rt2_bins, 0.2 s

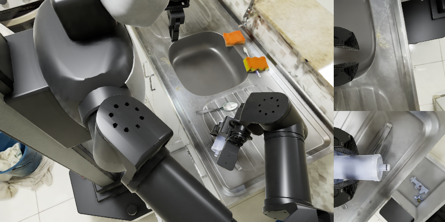R 324 -210 70, 7 16 -98, -65 76 8, 47. L 351 296 101, -2 10 -99, 20 98 9, 22. Camera 23 -383 819, 19 43 -89, 91 -40 0

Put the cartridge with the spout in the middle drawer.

0 84 138 130 129 133 127 246 128 128 128 128 128 128 191
